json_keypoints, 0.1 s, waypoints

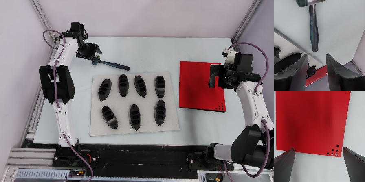R 329 -352 169, 62 1 -78, 0 -100 -1, 87. L 519 246 115, 38 -20 -90, 87 -24 42, 32. Camera -160 21 945, 49 1 -87, 2 -100 0
{"right": {"points": [254.1, -353.3, 262.4, 328.7, -298.6, 169.0, 329.0, -406.0, 168.1]}, "left": {"points": [472.9, 270.6, 223.3, 541.6, 240.2, 126.1, 496.1, 252.8, 104.0]}}

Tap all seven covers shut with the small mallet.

{"right": {"points": [253.8, -352.8, 262.1, 328.8, -298.6, 168.7, 329.0, -406.0, 168.4]}, "left": {"points": [473.4, 270.5, 237.7, 545.7, 240.3, 143.2, 501.2, 252.9, 119.4]}}
